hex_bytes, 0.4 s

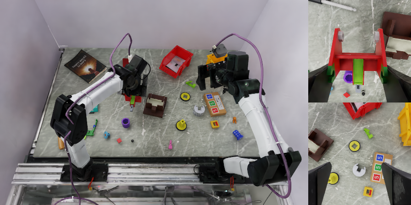R 251 683 543, -30 56 77, 92 -2 38, 91. L -73 815 543, 5 87 49, 100 0 -10, 78. Camera 953, 3 85 52, 100 -3 0

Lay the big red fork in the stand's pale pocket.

5F68FB84E7B06A186B00088FA627E878A8018C497F
